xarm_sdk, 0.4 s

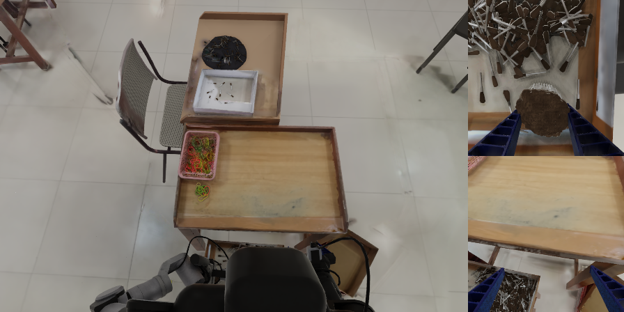R 238 -212 104, 80 14 -58, 18 -98 0, 103. L 141 116 -144, -3 -34 -94, -100 6 1, 52. Camera 73 36 1221, 42 1 -91, 2 -100 0
right.set_servo_cartesian([238.2, -212.5, 103.9, 180.0, -54.3, 10.3])
right.set_gripper_position(850)
left.set_servo_cartesian([141.3, 115.9, -143.6, 179.6, -19.9, -93.5])
left.set_gripper_position(431)

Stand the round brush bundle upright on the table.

left.set_servo_cartesian([141.8, 114.7, -116.6, 179.8, -20.0, -93.5])
left.set_gripper_position(382)
